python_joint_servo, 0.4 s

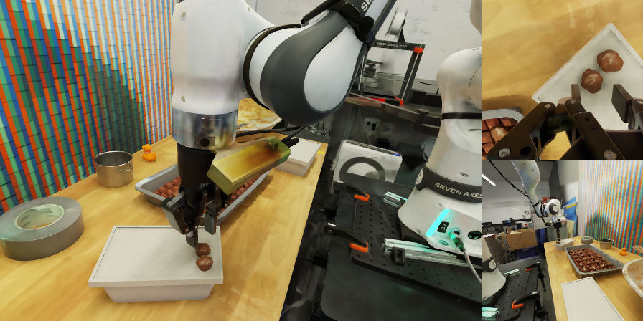R joints 26 19 16 -127 -9 146 62, 402 372 102, -1 0 -100, 21 98 0, 34. Camera 213 680 414, 35 -83 -43, -90 -43 9
arm.servo_j([0.459, 0.332, 0.280, -2.223, -0.163, 2.542, 1.077])
arm.gripper.move(0.034)

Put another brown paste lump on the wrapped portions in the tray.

arm.servo_j([0.460, 0.330, 0.282, -2.227, -0.170, 2.549, 1.088])
